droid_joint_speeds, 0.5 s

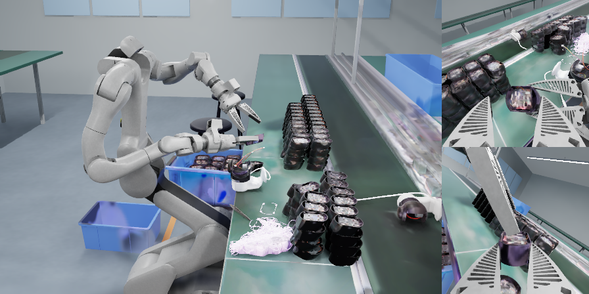R joints -107 -19 -29 -135 -27 -19 17, 467 101 127, 76 63 -15, 61 -63 48, 58. L joints 96 70 -25 -149 -99 63 25, 462 151 180, 66 -39 -64, -60 -79 -14, 100. Camera 530 -1766 776, -10 93 -34, 99 10 0

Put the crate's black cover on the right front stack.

[-0.15, 0.41, 0.38, -0.65, 0.45, -0.82, 0.28, 0.56, 0.21, 0.02, -0.29, -0.04, -0.08, 0.01, -0.04, 0.15]
